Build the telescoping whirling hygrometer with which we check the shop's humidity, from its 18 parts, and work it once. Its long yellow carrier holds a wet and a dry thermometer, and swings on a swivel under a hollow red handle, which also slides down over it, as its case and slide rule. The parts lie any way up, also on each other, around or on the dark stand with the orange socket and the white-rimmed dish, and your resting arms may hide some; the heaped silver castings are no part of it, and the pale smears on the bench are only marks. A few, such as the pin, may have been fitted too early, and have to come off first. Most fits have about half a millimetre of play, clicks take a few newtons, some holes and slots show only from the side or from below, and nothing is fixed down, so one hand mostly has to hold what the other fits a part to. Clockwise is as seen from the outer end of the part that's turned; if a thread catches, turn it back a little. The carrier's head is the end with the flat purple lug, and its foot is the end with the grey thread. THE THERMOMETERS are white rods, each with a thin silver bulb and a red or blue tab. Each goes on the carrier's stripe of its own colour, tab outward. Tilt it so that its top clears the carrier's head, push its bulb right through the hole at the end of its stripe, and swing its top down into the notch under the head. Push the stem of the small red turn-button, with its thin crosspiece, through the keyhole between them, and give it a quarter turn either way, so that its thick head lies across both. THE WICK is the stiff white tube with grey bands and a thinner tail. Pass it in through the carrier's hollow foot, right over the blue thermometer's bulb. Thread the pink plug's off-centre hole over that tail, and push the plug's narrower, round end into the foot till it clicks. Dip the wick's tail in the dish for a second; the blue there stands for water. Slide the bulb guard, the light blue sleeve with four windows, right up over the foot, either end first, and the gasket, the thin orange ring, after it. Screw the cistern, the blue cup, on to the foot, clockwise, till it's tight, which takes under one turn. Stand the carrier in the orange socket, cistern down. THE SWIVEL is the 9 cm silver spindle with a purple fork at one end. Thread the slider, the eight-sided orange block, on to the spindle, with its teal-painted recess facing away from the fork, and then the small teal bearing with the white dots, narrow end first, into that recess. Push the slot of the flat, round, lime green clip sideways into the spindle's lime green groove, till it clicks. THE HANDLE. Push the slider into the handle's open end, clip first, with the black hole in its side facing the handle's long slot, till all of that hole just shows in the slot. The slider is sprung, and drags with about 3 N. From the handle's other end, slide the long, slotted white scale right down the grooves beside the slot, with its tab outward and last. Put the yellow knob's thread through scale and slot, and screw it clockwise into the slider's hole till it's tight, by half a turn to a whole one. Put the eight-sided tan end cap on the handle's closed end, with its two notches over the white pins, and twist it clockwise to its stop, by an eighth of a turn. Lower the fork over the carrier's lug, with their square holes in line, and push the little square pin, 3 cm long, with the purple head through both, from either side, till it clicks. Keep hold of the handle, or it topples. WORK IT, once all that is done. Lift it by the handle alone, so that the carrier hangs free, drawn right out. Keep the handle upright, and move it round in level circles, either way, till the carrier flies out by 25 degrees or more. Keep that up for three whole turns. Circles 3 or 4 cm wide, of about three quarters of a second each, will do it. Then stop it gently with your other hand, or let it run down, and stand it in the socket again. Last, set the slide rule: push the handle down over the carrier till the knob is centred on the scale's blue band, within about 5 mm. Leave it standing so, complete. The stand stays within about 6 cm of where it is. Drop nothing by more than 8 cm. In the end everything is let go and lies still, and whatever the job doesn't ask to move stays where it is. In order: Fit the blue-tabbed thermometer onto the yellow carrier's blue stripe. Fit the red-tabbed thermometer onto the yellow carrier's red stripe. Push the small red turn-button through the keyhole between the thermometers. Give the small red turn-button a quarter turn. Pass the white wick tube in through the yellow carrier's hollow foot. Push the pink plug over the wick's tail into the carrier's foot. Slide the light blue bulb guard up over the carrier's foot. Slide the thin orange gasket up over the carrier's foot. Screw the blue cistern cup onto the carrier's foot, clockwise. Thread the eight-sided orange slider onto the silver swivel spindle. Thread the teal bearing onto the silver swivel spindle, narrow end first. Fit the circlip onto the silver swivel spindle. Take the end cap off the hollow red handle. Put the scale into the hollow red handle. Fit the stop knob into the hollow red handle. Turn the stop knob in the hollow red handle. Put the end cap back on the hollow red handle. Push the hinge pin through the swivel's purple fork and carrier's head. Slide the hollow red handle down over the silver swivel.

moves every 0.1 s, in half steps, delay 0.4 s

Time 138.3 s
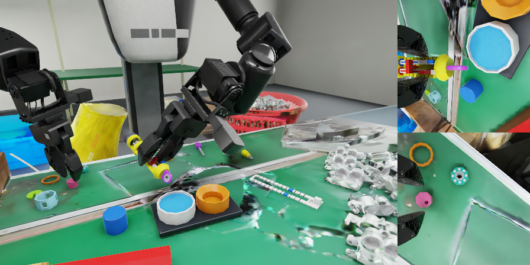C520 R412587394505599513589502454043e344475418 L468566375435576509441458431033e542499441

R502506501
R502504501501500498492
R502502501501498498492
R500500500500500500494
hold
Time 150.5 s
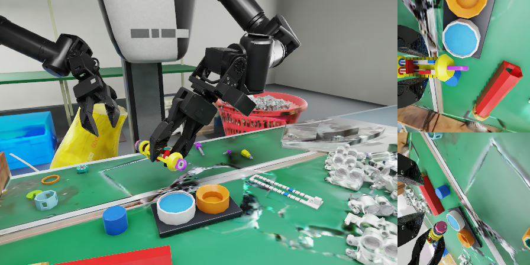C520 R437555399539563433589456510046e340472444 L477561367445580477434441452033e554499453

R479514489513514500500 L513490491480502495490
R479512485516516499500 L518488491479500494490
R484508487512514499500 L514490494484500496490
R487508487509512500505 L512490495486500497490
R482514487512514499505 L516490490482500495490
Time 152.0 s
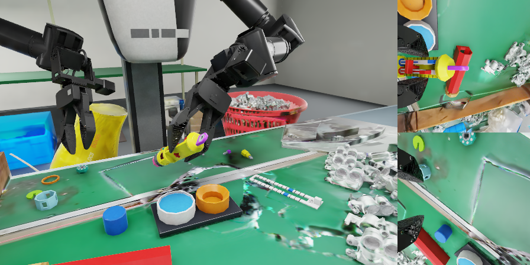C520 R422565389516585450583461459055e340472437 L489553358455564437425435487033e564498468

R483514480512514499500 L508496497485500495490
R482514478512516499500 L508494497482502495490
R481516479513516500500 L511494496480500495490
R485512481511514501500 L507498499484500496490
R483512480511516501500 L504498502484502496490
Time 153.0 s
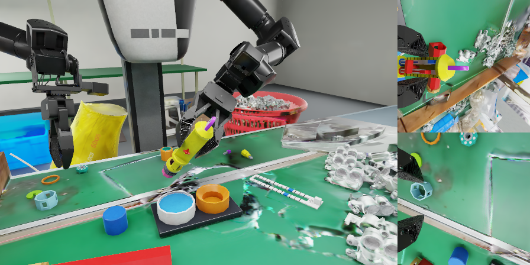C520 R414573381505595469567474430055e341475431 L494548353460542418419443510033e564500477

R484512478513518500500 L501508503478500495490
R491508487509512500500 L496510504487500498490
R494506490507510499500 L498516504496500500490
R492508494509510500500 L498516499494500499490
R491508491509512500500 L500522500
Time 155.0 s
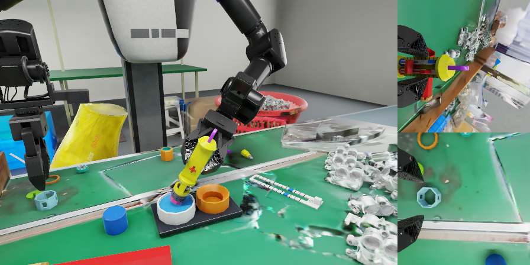C520 R407579373500600496541497409056e346484427 L496557353462523410415453524033e556507480

R497504501507506499500 L497508501
L497504501
L497502501
R500504504
R500504504
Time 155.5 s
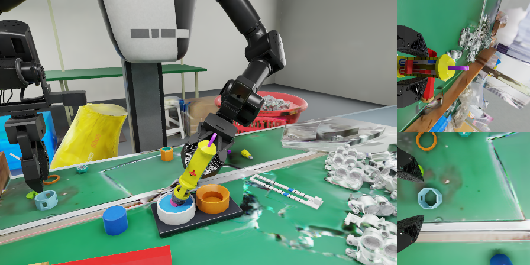C520 R406579373500600500537500407056e347485427 L496559353462523410415453524033e556507480

R500502504 L496498500
L496498500
hold
hold
hold
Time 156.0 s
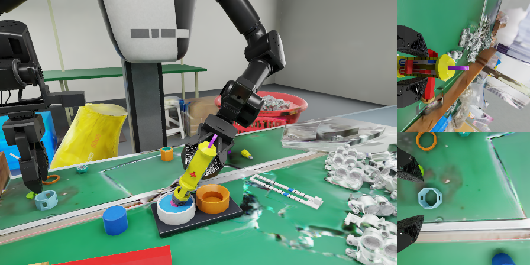C520 R406580373500600501536501407056e348486427 L496560353462523410415453524033e555507480

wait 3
R500508500
R500514500
R499516497499502502500
R499514497
R499510497
R497510496
R500510496
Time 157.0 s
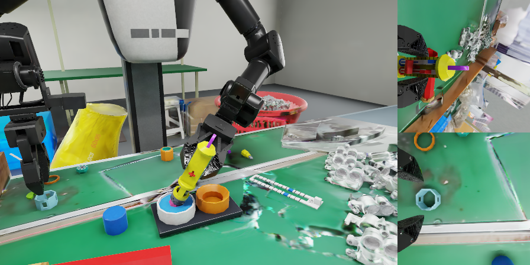C520 R406582373500600501535501406056e348486427 L496560353462523410415453524033e555508480

R499510497
R499508497
R499508497
R499508497
R500506496
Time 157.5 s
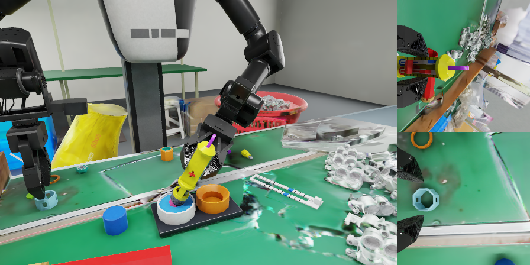C520 R406584374499600501535501406056e349488427 L496560353462523410415453524033e555508480

R500508496
R500508496
R497508496
R497508496
R499510497
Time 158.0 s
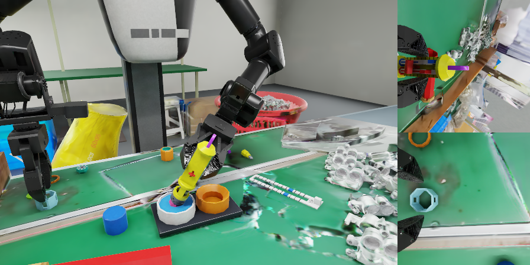C520 R406586374499600501535501406056e350489427 L496560353462523410415453524033e555508480

R500510496
R500506496
R500502496498500499494
R499500497498500499494
R498500499500500500495
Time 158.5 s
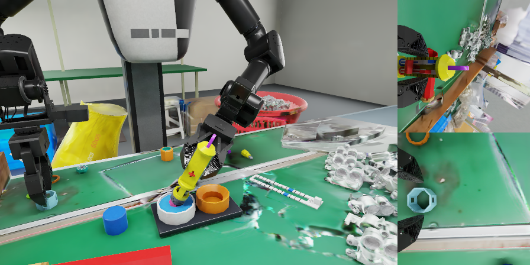C520 R406589374499600501535502406056e350489427 L496560353462523410415453524033e555508480

hold
R500498496
hold
hold
R498500499499500502476
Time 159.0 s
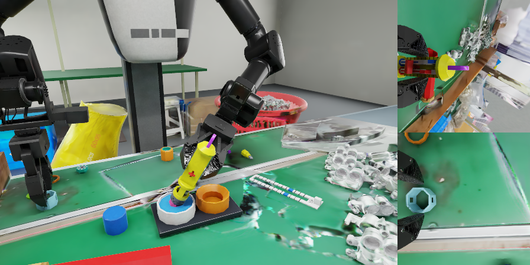C520 R406589374500600501535501406050e351490428 L495560353462523410415453524033e555508480

R498500499500500500476
R500500500500500500482
R498500499500500500485
R500500500500500500485
R500500500500500500485
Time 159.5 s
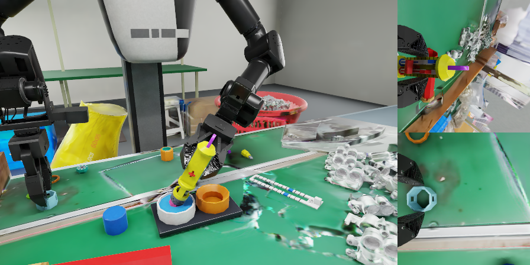C520 R406589373500600501535501406042e350489427 L495560353462523410415453524033e556507480

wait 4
R502472501499500497490 L500470500501500503490
R505442503496500494490 L499440502504500506490
R508444502494500490490 L503448499504500509490
R510464507495500488490 L505474498505500512490
R509472509495500488490 L504494502508500511490
R508472506493500487490 L504492500508500511490
R509472509496502487490 L504490500507500513490
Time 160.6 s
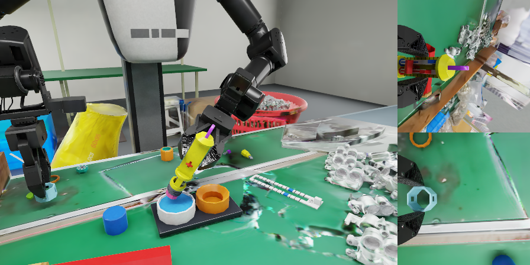C520 R407581373504600498535497406042e347486429 L495552353461523411417449523033e558506481

R504482506497502492490 L505492498504500506490
R506482505496500491490 L504496500504502506490
R513476509495500488490 L502498501506502510490
R512474511496502487490 L504496502507500513490
R513474509494502486490 L502494501507500513490
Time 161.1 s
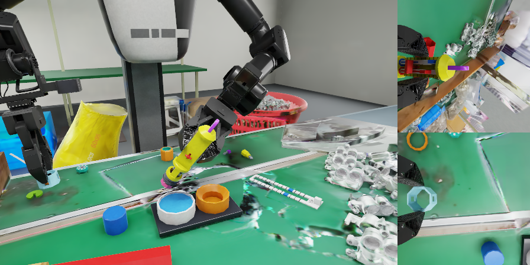C520 R409574375514599494534490406042e344480437 L494550354459524412423439519033e560504481

R509474509493502487490 L502496501508500511490
R505484507497500492490 L504498502505500507490
R507484508497500492490 L504498502504500506490
R514478507495502488490 L501500503506502510490
R516476513495502488490 L498500504507502513490
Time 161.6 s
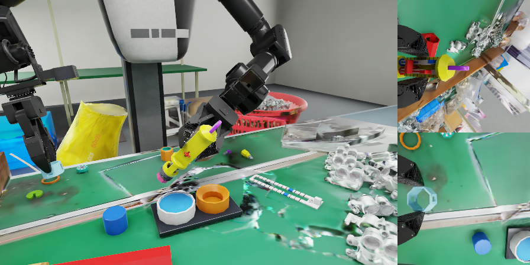C520 R412568377525596488532481407042e343478445 L494550354455526414430430515033e561504481

R514476512493500487490 L501500503507500513490
R514476512494500486490 L503502504508500511490
R507484508497502492490 L503502504505500507490
R510484507497502492490 L503500504505500507490
R518480509495500488490 L497502505508500511490
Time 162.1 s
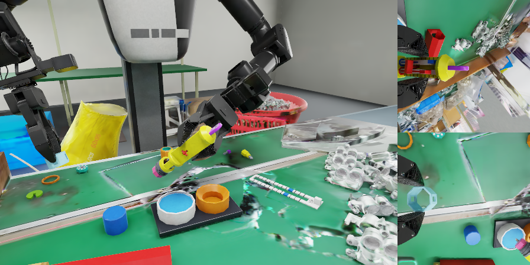C520 R416563379534593484530473408042e343475453 L493549355452526416437423512033e561503482

R516480513493500487490 L496502507507502513490
R516480513493502487490 L496502507507502513490
R516478513496502487490 L502506505508500511490
R511484510497500492490 L503504504505500507490
R510486507496502491490 L502504505505500507490
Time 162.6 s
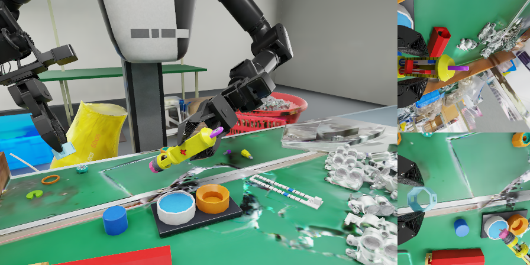C520 R420558381543588480527466410042e344472461 L491550356449526418445417507033e561503482

R518482509493500487490 L499504506508500511490
R518482513495500488490 L499506506509500513490
R516484513495502488490 L499506506507500513490
R521482513494502486490 L499506506507500513490
R512488508497502492490 L498504504505500507490
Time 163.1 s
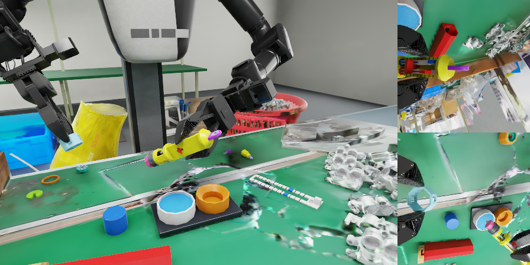C520 R424554384552582476523459412042e345470468 L490550358447527420453412502033e561503482

R510492507497502492490 L498504504505500507490
R520486510496500487490 L495504506507502513490
R521486513494500486490 L494504508508502515490
R521486513494502486490 L496504507509500513490
R517490511496502489490 L496504504507500513490
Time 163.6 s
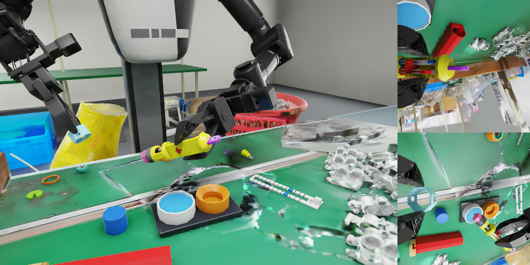C520 R428550386559576471518453414042e347468473 L489551359444526421461408497033e561503482

R518492509495500488490 L495506506509500513490
R522488509492500485490 L494506508511500514490
R521490511495502484490 L493506510510502516490
R524490510495502484490 L493506510510502516490
R515496505496500489490 L498504504506500510490
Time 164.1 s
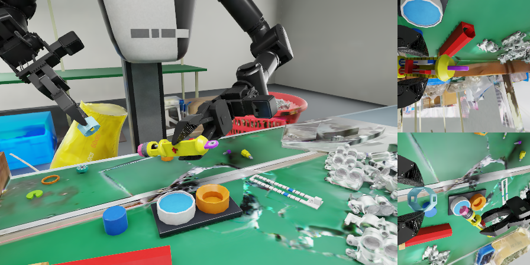C520 R434546388568566467512446417042e349467476 L487552361440525424473404490033e561503482

R516498504495500488490 L496502503505500512490
R524494501492500485490 L492504507510500516490
R528496503493500483490 L493508510512500517490
R521496502494502486490 L494506508509500513490
R519500498494502486490e514526503 L496506507509500513490
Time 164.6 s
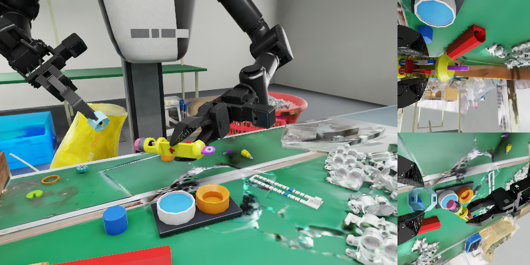C520 R439544390575555464504441420042e351468478 L485553363437523426485403483033e560504482

R521500497494500486490 L495504506508500515490
R521502495495500488490 L497506505507500513490
R521500495495500488490 L497504505505500512490
R518500496496502489490 L497502505506500510490
R515502496496502491490 L497504505506500510490
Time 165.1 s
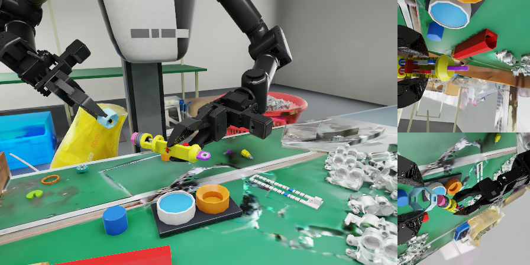C520 R445543390582542460496436424042e353473477 L483555365434521428498403475033e559505481

R513500497496500494490 L498504504504500509490
R512502495 L499504502504500506490
R512502495 L496502503504500506490
R511502496 L496500503504500506490
R509502496 L498502504504502506490
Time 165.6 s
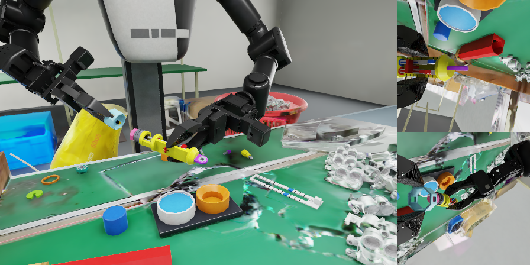C520 R449543390585534459490433426042e354478476 L482556366432518429506405470033e558505481

R509500496 L498502504504502506490
R509500496499500497490 L500500500
R509500496 L499498502502500505490
R508502497 L499500502504500506490
R508502497 L499502502504500506490
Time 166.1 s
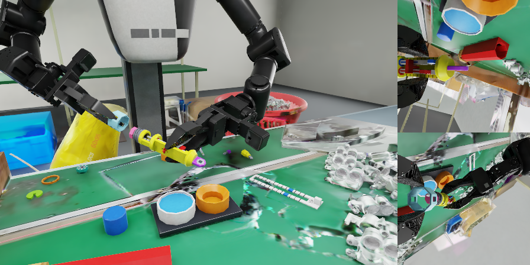C520 R451544389585534459490433426042e355481475 L481557367431518430510406467033e557506480

R509502496 L499500502
R509502496499500497490 L499500502503500504490
R509502496 L499500502504500506490
R506502496 L498502504504500506490
R504500497
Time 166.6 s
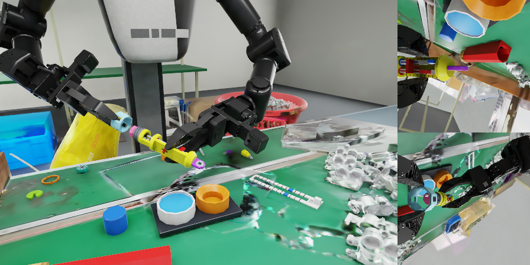C520 R453544388585532459490433426042e356482474 L481557368430517431513407465033e557506480

hold
hold
hold
hold
hold
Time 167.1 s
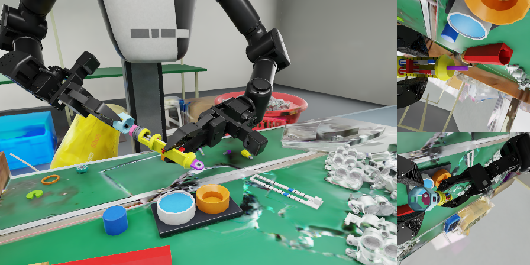C520 R454545387586531459489433427042e357484473 L480557368430516431516408463033e557506480

R510504494500502500490
R519510489503504499490
R526510488
R526508488
R518504491
R516504490
R519506489
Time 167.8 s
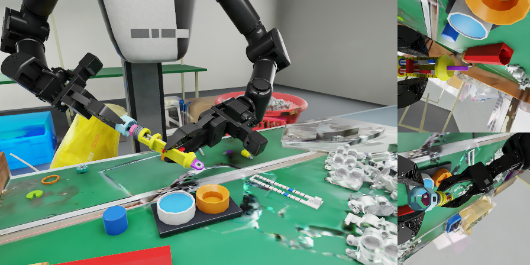C520 R457547385585532458488434426042e358487473 L480557368430516431516409463033e557506480

R518504491
R517504493
R517506493
R517504493
R513504493
